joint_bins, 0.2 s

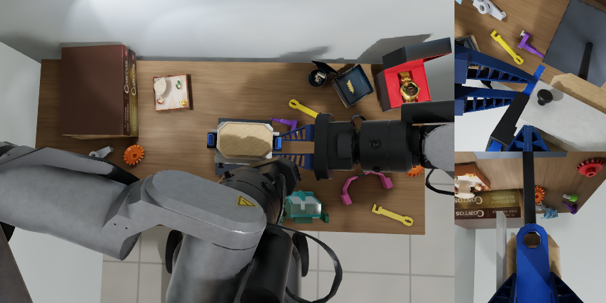R joints -41 -73 49 -103 -133 47 8, 340 -74 234, 3 86 -50, -100 3 0, 25. L joints -100 44 -66 -128 78 81 140, 307 -42 310, 31 -27 -91, -29 89 -36, 0. Camera 292 5 858, 6 4 -100, 1 -100 -4

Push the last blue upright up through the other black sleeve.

127 127 128 126 128 128 130 29 123 130 123 128 130 123 127 0
